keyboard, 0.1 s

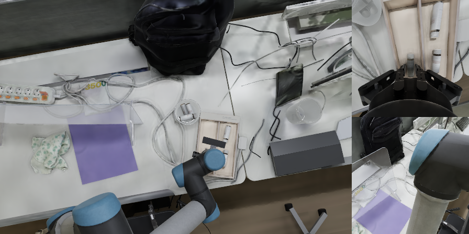R 136 1330 -41, -1 100 -1, 97 1 -25, 28. Camera 1370, 0 99 10, 100 0 0

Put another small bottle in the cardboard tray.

> a1 r14 w2 x1
